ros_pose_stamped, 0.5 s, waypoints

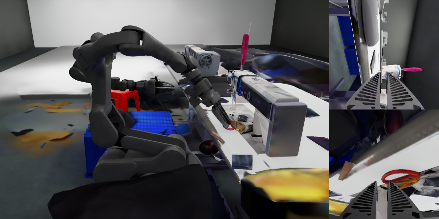R 684 -229 33, 60 -24 -76, 37 93 0, 27. L 383 234 72, 99 -12 0, 0 0 100, 15. Camera 518 -1419 529, -11 93 -34, 99 11 0
right_pose: {position: {x: 0.6837, y: -0.2289, z: 0.0335}, orientation: {x: 0.180, y: 0.922, z: -0.064, w: 0.338}}
right_gripper: {position: 0.0275}
left_pose: {position: {x: 0.3831, y: 0.2340, z: 0.0724}, orientation: {x: 0.527, y: 0.470, z: 0.471, w: 0.529}}
left_gripper: {position: 0.0147}

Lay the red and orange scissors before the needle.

right_pose: {position: {x: 0.6924, y: -0.2316, z: 0.0184}, orientation: {x: 0.176, y: 0.922, z: -0.063, w: 0.338}}
left_pose: {position: {x: 0.3831, y: 0.2340, z: 0.0724}, orientation: {x: 0.527, y: 0.469, z: 0.472, w: 0.529}}
left_gripper: {position: 0.0141}
